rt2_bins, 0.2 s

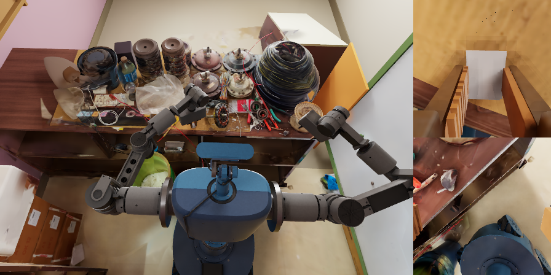R 385 -409 143, 28 2 -96, -65 -74 -20, 68. L 480 137 21, 0 -1 -100, 45 -89 1, 18. Camera -191 41 1131, 47 2 -88, 4 -100 0

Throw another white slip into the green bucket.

0 128 128 128 128 128 128 0 126 129 135 128 128 127 255
